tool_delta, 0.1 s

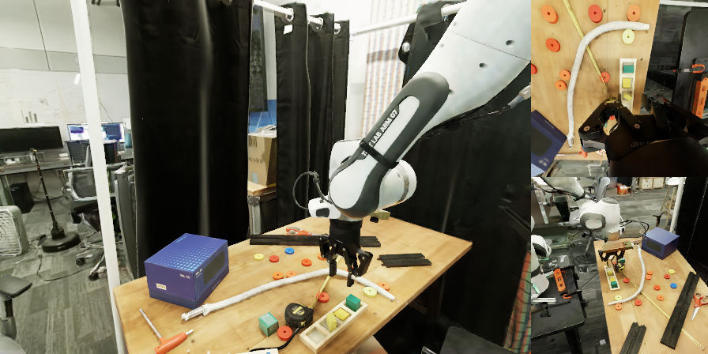R 179 415 577, -1 100 1, 63 1 -78, 44. Camera 541, -1 25 97, 100 3 0

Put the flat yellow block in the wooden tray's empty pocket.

R499503500499500500501
